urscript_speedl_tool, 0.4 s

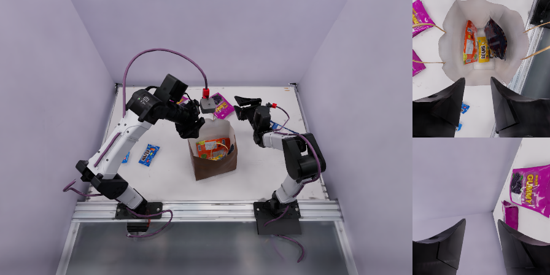R 156 780 637, -26 17 95, 3 99 -17, 55. L -37 631 389, 64 75 17, 26 -1 -97, 45. Camera 969, 0 87 49, 100 -1 0

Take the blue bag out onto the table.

speedl(in_tool([-0.001, 0.000, -0.001, -0.01, 0.00, 0.01]), a=5) # right
rq_move(97) # right
speedl(in_tool([0.032, 0.027, 0.120, -0.01, -0.22, -0.24]), a=5) # left
rq_move(128) # left
